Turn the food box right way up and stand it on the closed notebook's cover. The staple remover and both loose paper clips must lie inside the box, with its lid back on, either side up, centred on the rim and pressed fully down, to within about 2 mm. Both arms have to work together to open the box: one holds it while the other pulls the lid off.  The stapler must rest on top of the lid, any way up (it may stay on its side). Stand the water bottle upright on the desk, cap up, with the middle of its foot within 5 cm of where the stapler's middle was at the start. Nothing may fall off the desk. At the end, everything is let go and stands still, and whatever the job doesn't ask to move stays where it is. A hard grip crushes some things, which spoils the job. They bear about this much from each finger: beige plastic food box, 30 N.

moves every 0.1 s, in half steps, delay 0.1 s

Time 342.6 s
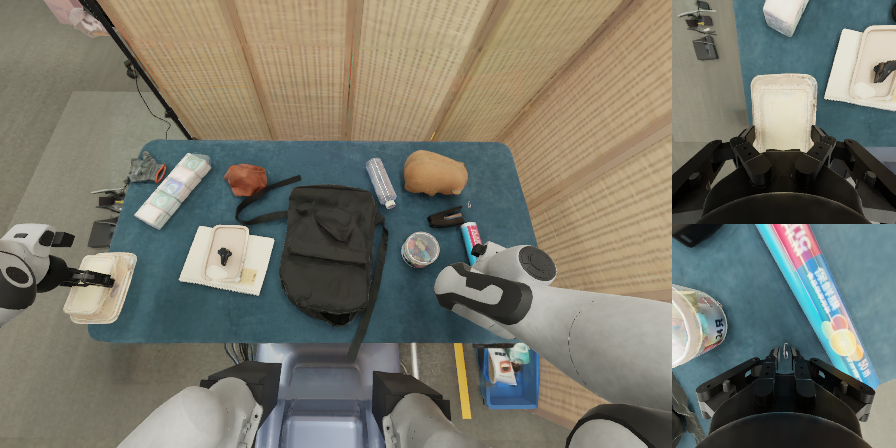C569 R594707277500600499589500454017e566552219 L354671275497600500600503499085e427546204

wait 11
R498502499
R498504499
R500508500
R500512500
R502514501
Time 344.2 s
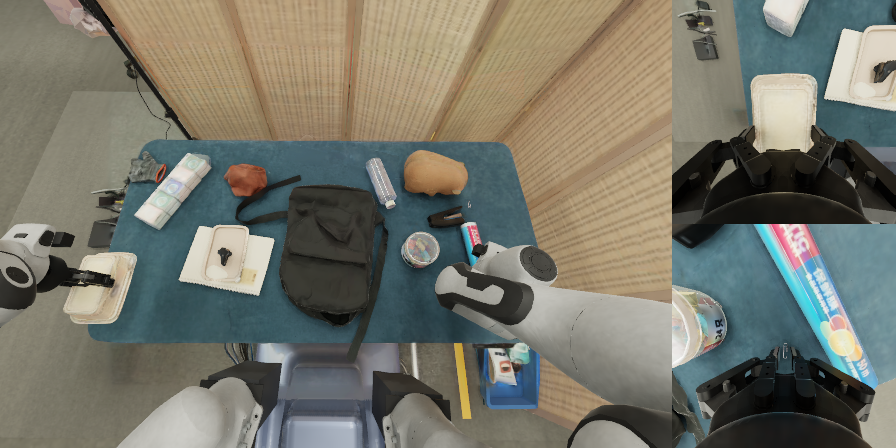C569 R595707277500600500589500454017e566552219 L354671275497600500600503499085e427546204

R502516501
R502520501
R503522502
R503524502
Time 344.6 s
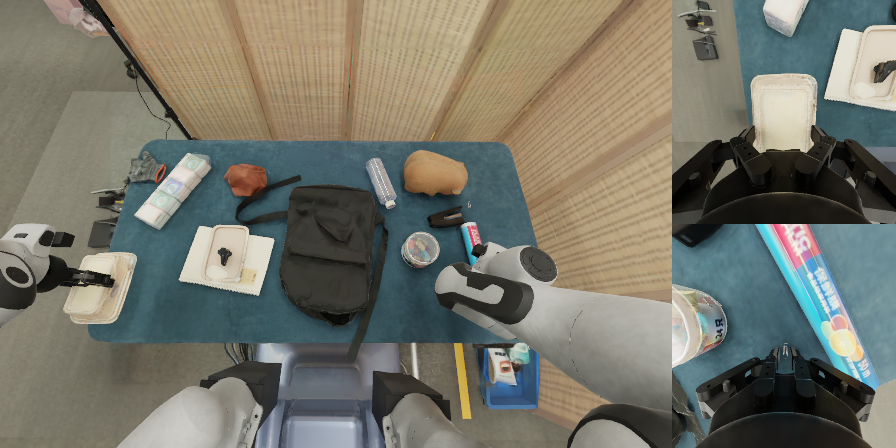C569 R594707277500600500589500454017e566552220 L354671275497600500600503499085e427546204

R503526502
R503526502
R505526503
R505524503
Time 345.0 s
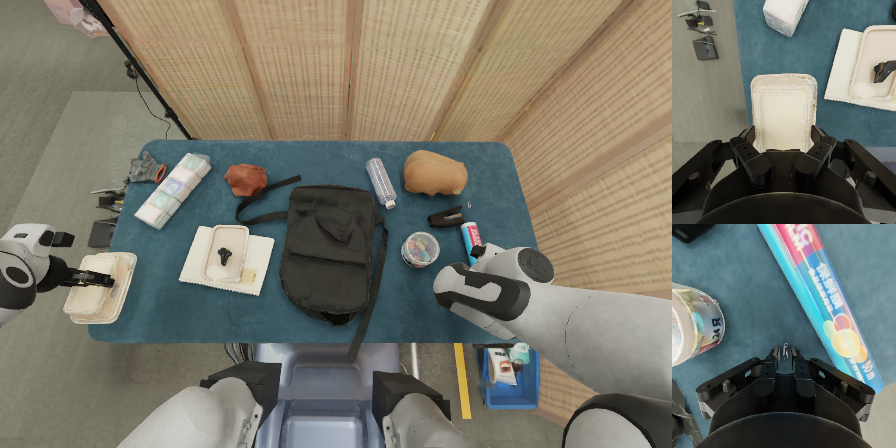C569 R594709277499600500589500454017e566553221 L354671275497600500600503499085e427546204

R504524505
R500500500
hold
hold
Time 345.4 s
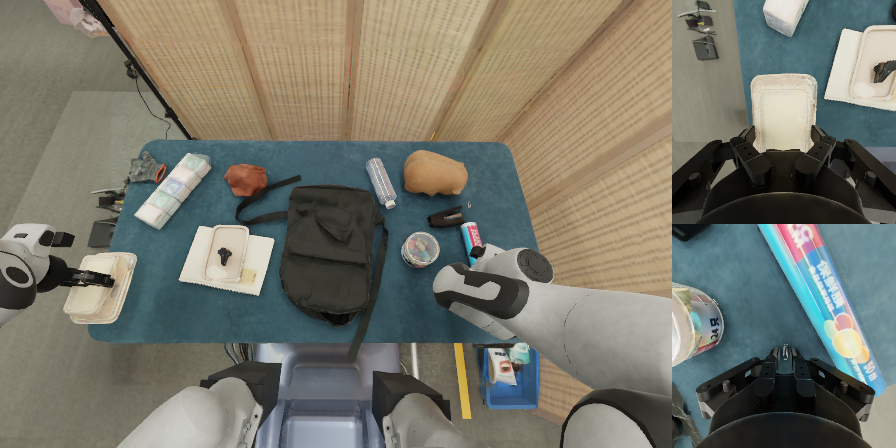C569 R594709276499600500589501454017e566553222 L354671275497600500600503499085e427546204

hold
R500500500500500500482
R500500500500500500482
R500500500500500500485
R500500500500500500494
